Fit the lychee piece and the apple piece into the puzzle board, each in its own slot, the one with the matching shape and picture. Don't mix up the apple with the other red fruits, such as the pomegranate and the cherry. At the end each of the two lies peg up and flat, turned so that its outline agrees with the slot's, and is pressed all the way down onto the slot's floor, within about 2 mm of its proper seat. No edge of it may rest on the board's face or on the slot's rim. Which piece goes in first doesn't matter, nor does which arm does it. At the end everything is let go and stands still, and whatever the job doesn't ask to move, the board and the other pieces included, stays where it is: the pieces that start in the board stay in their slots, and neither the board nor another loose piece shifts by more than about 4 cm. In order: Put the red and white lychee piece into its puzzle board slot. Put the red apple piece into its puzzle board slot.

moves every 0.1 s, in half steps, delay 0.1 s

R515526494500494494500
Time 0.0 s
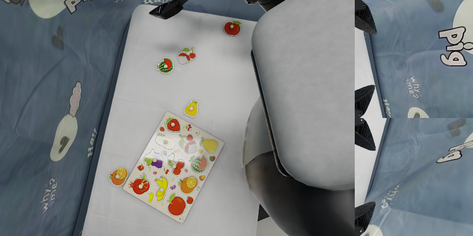C580 R476661359419558496494498600093e590652323 L442660192425556536543500590092e561653179

R530552488500486485500
R531550492500488485500
R530548494502488485500
R534558489502486485500e544474532
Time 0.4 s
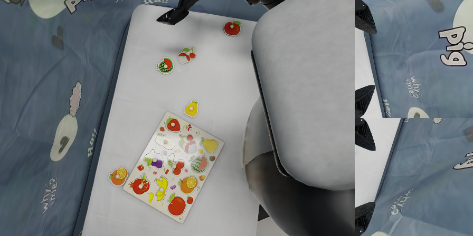C580 R481670357425565490485498599093e595649326 L442660192425556536543500590092e561653179

R540568485502484483500e548468535
R531546494502490485500
R527544493503490487500
R531554486504486484500
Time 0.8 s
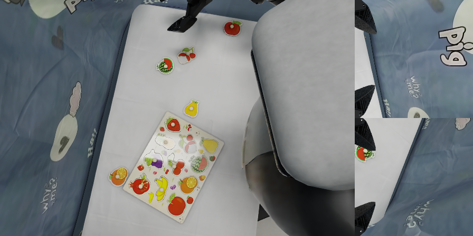C580 R486680355432572485476498597093e602645331 L442660192425556536543500590092e561653179

R543570484503484481500
R528544488501488489500
R528546490503490487500
R532556487504486484500e516478531
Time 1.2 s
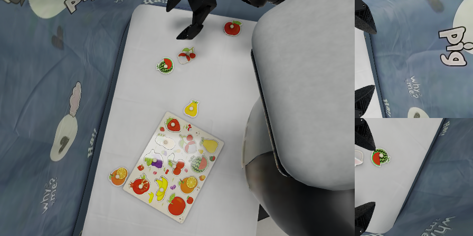C580 R493690353441579481468499595093e606641334 L442660192425556536543500590092e561653179

R537564484504484482500
R528544488503490487500
R522536490504490491500
R523536492504490491500
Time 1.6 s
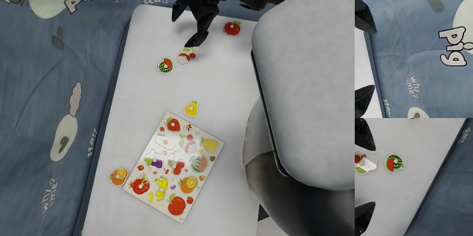C580 R498699350450584479459499591093e608638339 L442660192425556536543500590092e561653179

R525538493504492491500
R517530493504492493500
R513522494502494493500
R509516496501496496500
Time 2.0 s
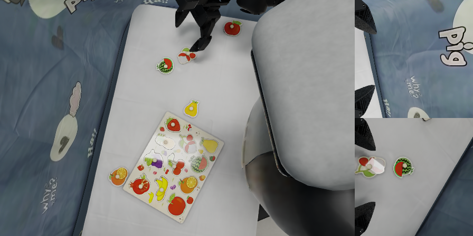C580 R502705349456587478455500589093e608636341 L442660192425556536543500590092e561653179

R510514497501496496500
R510514497
R508512498501498498500
R507512496501498498500
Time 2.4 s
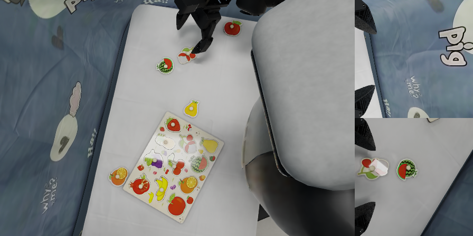C580 R503708349458588478453500588093e608636342 L442660192425556536543500590092e561653179

R507512496501496498500
R506510498
R504508501501498498500
R502504499
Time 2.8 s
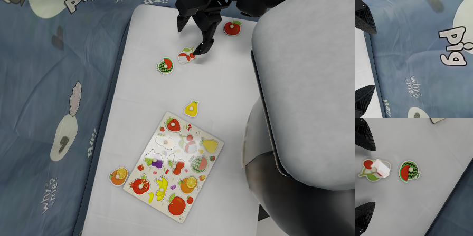C580 R504710348460589478452500588093e608636342 L442660192425556536543500590092e561653179

hold
hold
hold
R507508494500500500475
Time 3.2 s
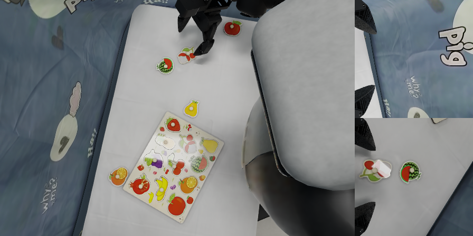C580 R504710348460589478452500588093e609635342 L442660192425556536543500590092e561653179

R515518488500500500475
R517528485499500498460
R514528490499500498468
R506524492500500500479
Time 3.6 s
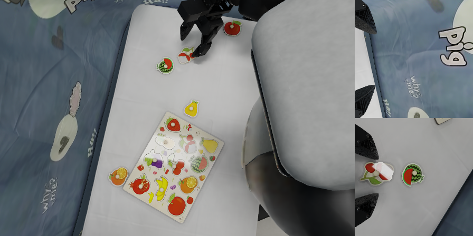C580 R506714347460589478451500587053e610635340 L442660192425556536543500590092e561653179

R507520494500500500491
R505514495
R503512497500502500483
R501512498500502500483
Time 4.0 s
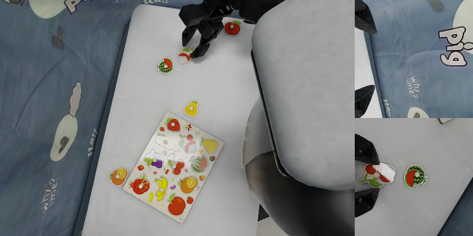C580 R507717346460589479452499588040e610636339 L442660192425556536543500590092e561653179

R501512498498500499487
R502508499498500501495
R499506498
R502510499
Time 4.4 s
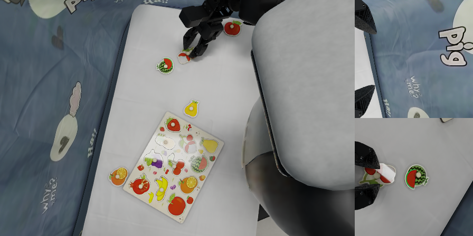C580 R507718346460589478452500587028e610636339 L442660192425556536543500590092e561653179

R502508499500500500472
R501504498499500498472
R499500496500500500481
R499500498500500500489
